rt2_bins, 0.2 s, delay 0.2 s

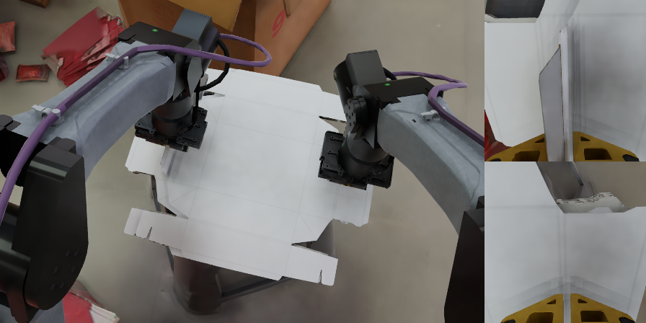R 353 -131 23, -2 2 -100, -15 -99 -1, 0. L 382 148 41, 0 14 -99, -15 -98 -14, 7. Camera 118 7 700, 34 4 -94, 10 -99 0

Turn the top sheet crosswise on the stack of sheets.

0 128 128 128 128 128 128 255 129 128 129 127 127 128 236
